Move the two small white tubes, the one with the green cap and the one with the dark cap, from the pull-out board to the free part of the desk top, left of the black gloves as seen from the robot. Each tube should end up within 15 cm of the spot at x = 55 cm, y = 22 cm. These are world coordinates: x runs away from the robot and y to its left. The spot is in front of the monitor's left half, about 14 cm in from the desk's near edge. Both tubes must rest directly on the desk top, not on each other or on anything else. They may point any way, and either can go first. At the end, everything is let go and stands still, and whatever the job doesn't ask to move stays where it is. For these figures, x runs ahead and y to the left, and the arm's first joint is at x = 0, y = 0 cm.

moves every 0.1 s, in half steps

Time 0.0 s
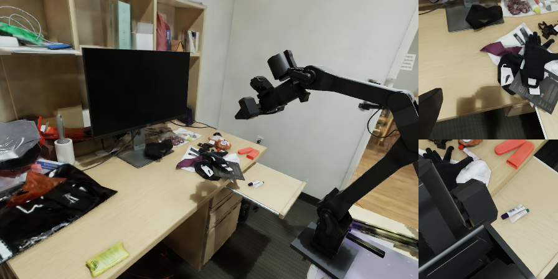C524 R534559428447563556573501568087

R499502504498502500500
R498508516494506501500
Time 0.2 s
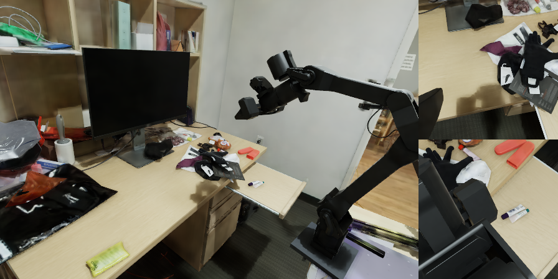C524 R534560429447564556573501568086

R497518536487514504500
R497530554479522505500
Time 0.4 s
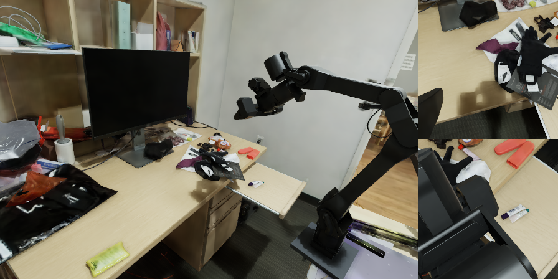C524 R534562434450566556578505563086

R498540570475528507500
R503552583470532510500
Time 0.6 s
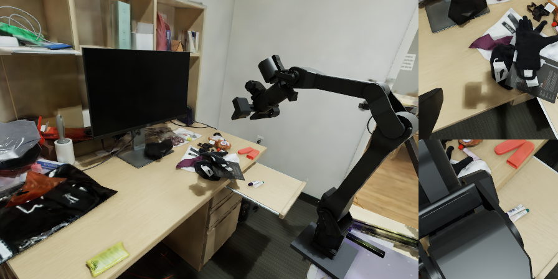C524 R534567441455571555584512553086

R509566596466538511500
R518580605462544513500
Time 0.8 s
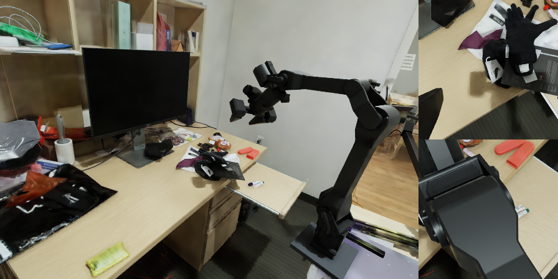C524 R535575451460576552590521539086

R529592609460550513500
R541604611460552513500
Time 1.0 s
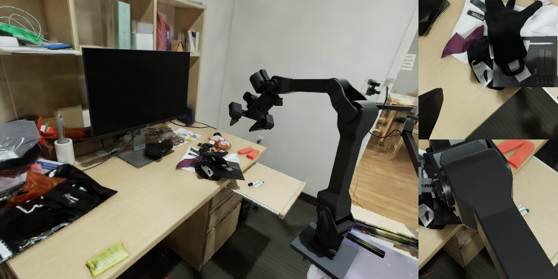C524 R539584463466581548594529518086

R552616608460554515500
R563624600461556517500
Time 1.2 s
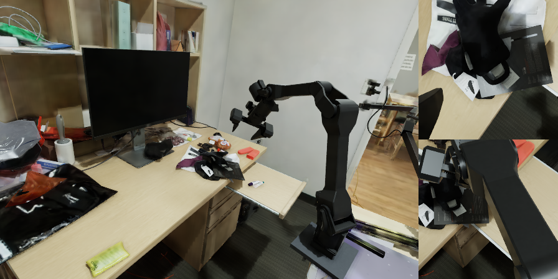C524 R545597473471586542594534495086

R571630588461558517500
R578632577464556515500
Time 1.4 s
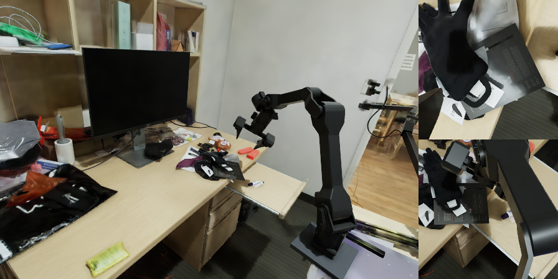C524 R553611482475590536589536471086

R580632566466554513500
R578626549468550514500
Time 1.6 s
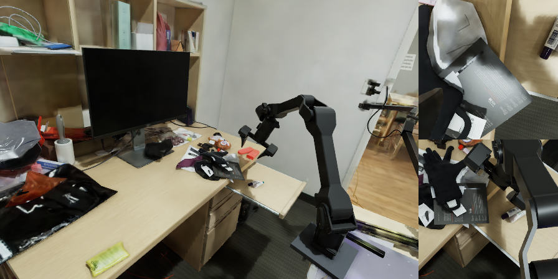C524 R561624488478593530580535451086

R574616536472546512500
R565600525476540511500
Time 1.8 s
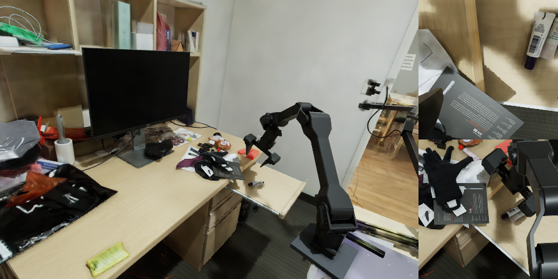C524 R567633490478594525572533439086

R554584516481534509500
R539560509487526506500
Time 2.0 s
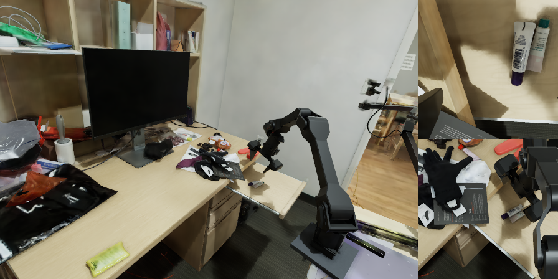C524 R574644492479596521561529426086

R522534505494514503500
R506512503
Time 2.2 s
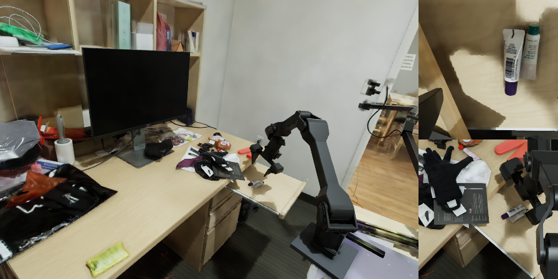C524 R576647492479596520558528423086

hold
hold
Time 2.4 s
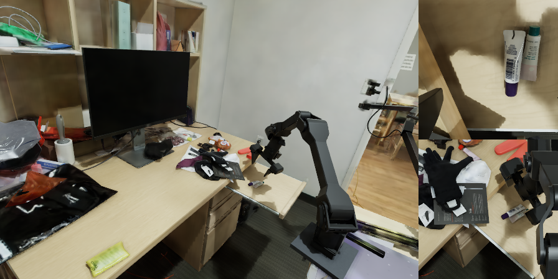C524 R576647492479596520558529423086

hold
hold
R494508497500500500460
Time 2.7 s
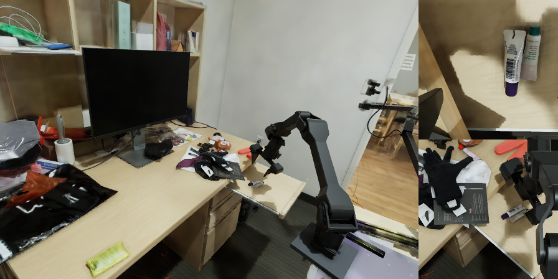C524 R576647492479596520558529424079

R489514490500500500460
R487520488498498502467
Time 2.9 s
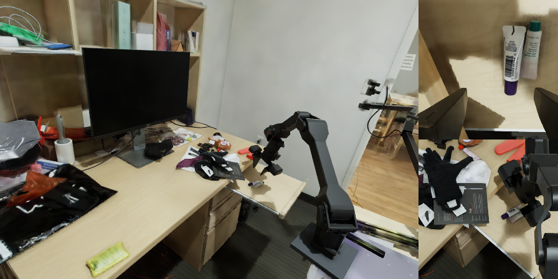C524 R575649491479596520558529424040

R487520488500498500489
R489520490500500500508
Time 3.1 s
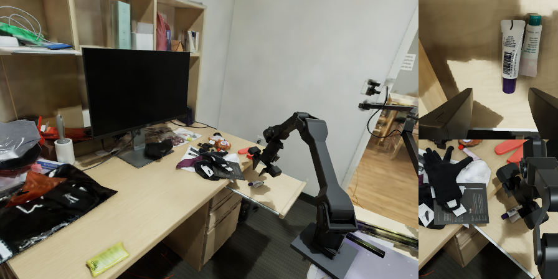C524 R574651490478596519558529424039

R491522491
R489522490
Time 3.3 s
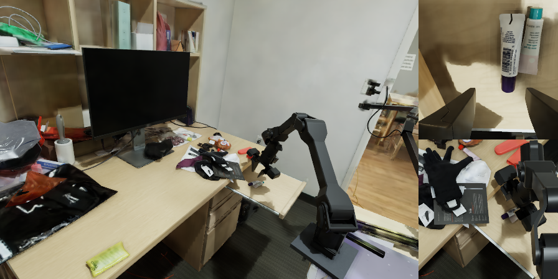C524 R572652489478596520558529424037

R489524492
R489524492500498500500
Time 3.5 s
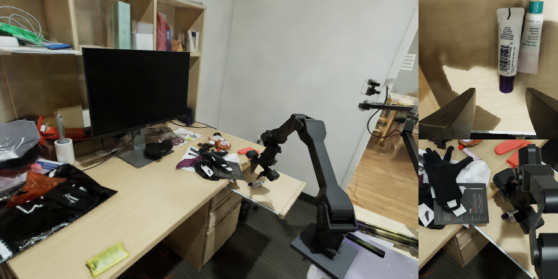C524 R571655488478596519558529424037

R489522492
R491522493
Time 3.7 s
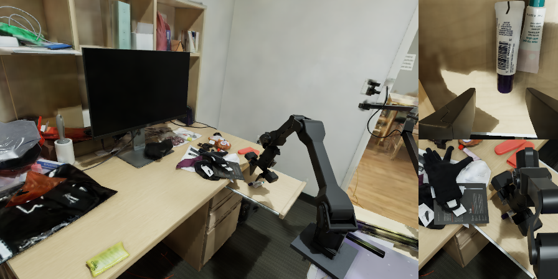C524 R570657487478596519559529424037

R491524495
R491524495
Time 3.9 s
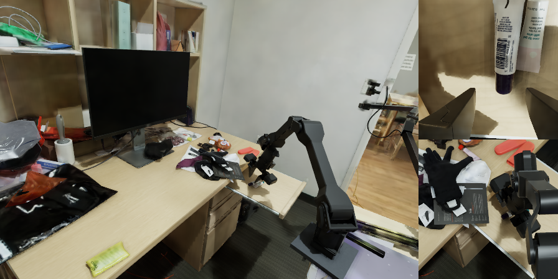C524 R569659486478596519559529424037

R493524495
R492524499
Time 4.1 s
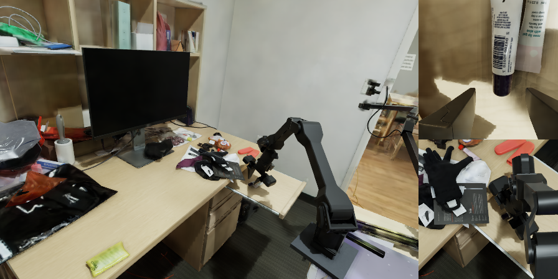C524 R569662486478596519559529424037

R490526499
R494522501
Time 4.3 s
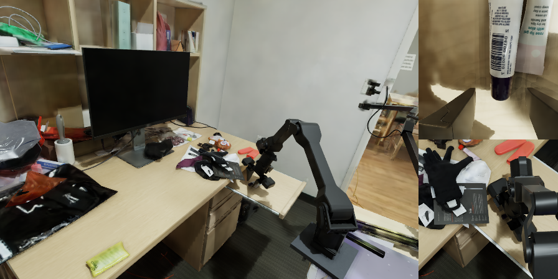C524 R568664486478596519559529424037

R495518503
R499512504
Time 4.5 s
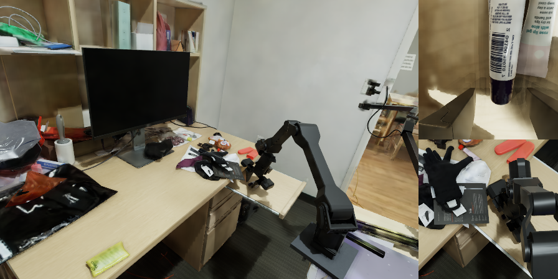C524 R567666486478596519559529424037

R497506504
R498508502500500500463
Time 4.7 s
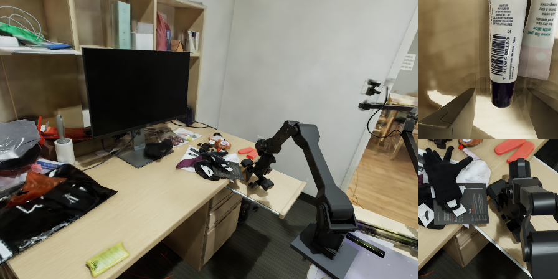C524 R567666486478596519559529424030

R500512500500500500463
R500508500500500500478
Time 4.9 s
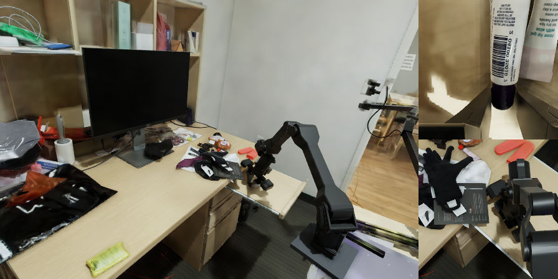C524 R567667486478595520559529424014

R500506498500500500487
R500506498500500500487
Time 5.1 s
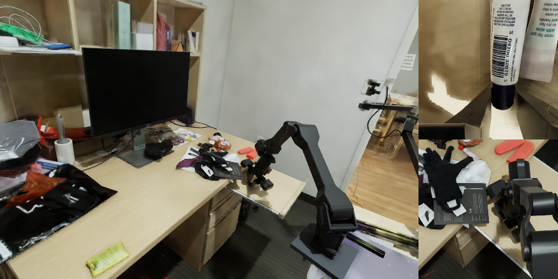C524 R567667486477595520559530425014

R500504498500500500487
R502494498
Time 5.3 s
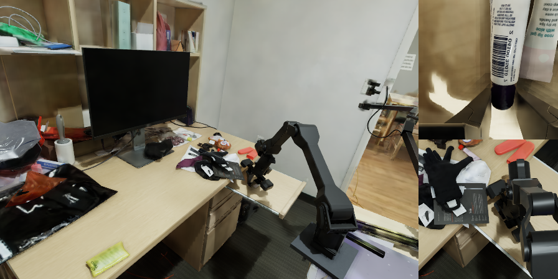C524 R567667486477595520559530425014

R502480498
R500448498
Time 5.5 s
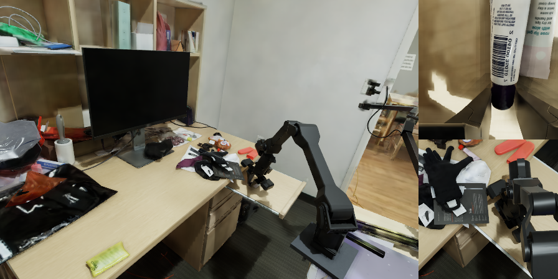C524 R567664486478596519559529424014

R500418498
R500400498
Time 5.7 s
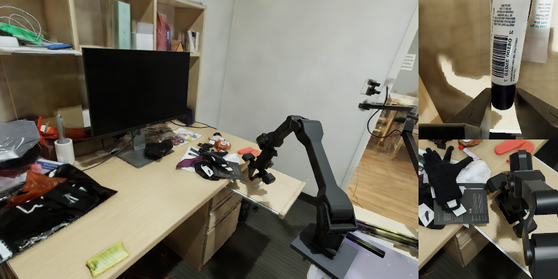C524 R567655486478595520559529424014

R500396498
R483394492500496500490
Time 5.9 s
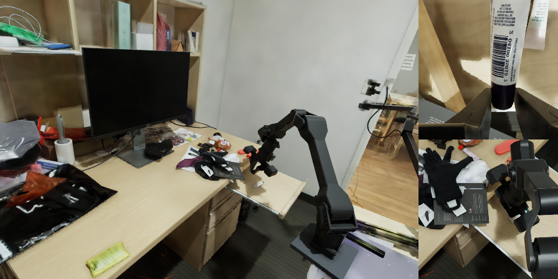C524 R567645486478596519559529424014

R465390489500492500490
R442396482500486500490
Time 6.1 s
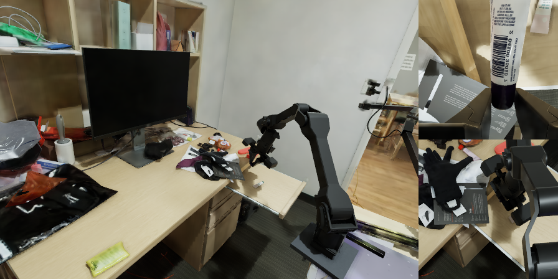C524 R563634485477596519561529427014

R431406476500484500490
R427410472500482500490
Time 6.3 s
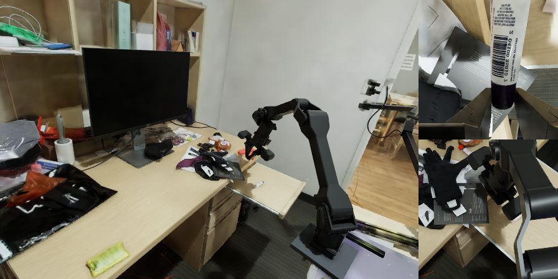C524 R555625483476596517566529430014

R427410472500482500490
R458446484500490500490
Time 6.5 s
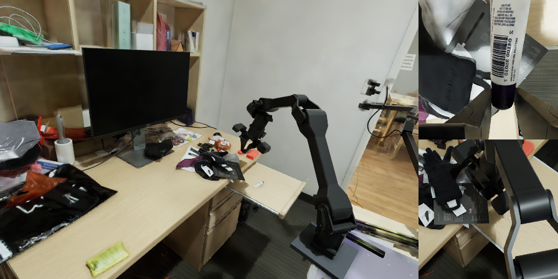C524 R549617480475596516570529434014

R487482494
hold
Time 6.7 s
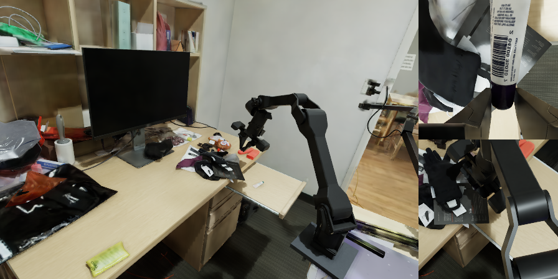C524 R548616480475596516570529435014

hold
hold
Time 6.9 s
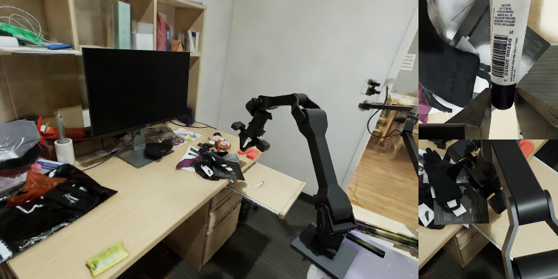C524 R548616480475596516570529435014

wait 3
R484504496500494500490
R442516480500482500490
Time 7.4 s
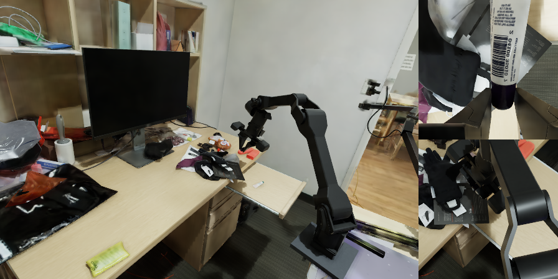C524 R546616479475596515572529436014

R387532452500464498490
R339548421500448498490
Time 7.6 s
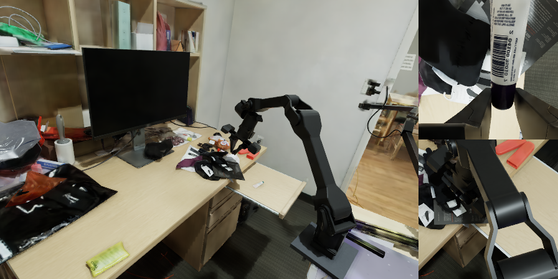C524 R533620473473596512580529448014

R314558387500436500490
R306566356500430500490
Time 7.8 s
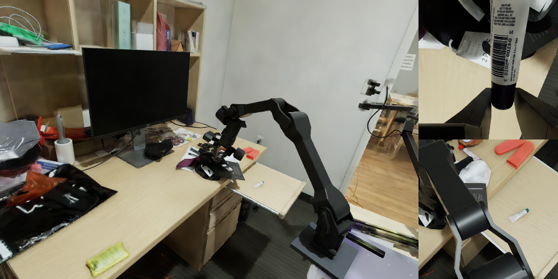C524 R514626461471596505590529467014

R313568331500426500490
R334566314500428500490
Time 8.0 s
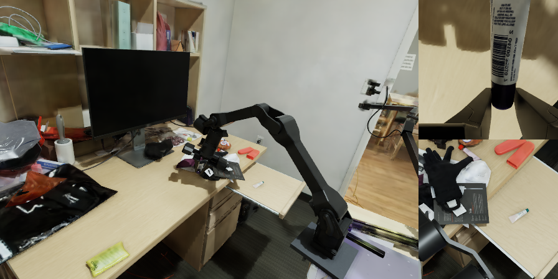C524 R496633442471596497595529492014

R363562309500432500490
R397554326500442500490
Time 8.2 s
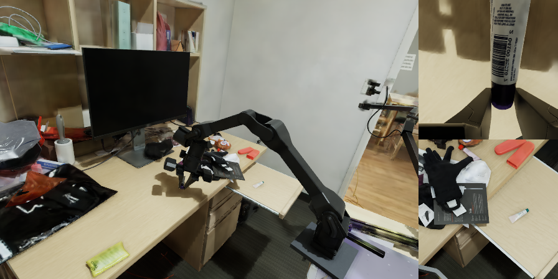C524 R483639423472596490595529514014

R432542363500456500490
R463526416500474500490
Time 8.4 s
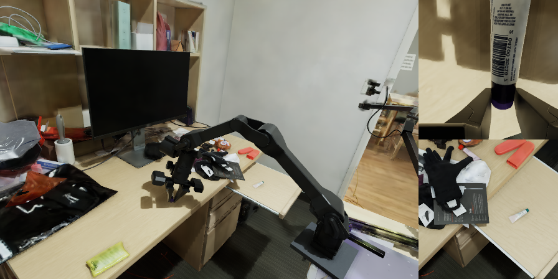C524 R477643410474596486592529527014

R486512468500490500490
R498502498
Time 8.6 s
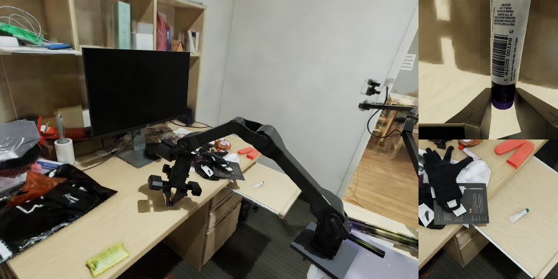C524 R477644408474596486591529529014

hold
hold
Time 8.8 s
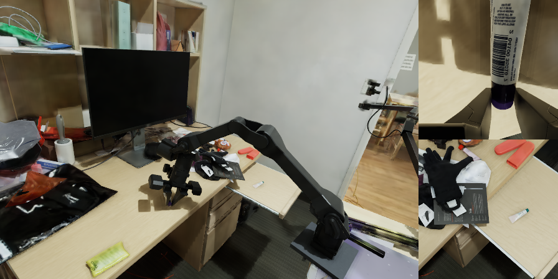C524 R477643409474596486591529529014

hold
hold
R500508500
